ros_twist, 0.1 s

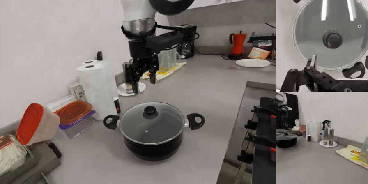R 522 254 235, 0 0 -100, 3 100 0, 84. Camera 251 594 445, 60 -66 -45, -77 -62 -12

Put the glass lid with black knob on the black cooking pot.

twist: {linear: {x: 0.003, y: 0.003, z: -0.002}, angular: {x: -0.02, y: -0.03, z: -0.01}}
gripper: {position: 0.084}
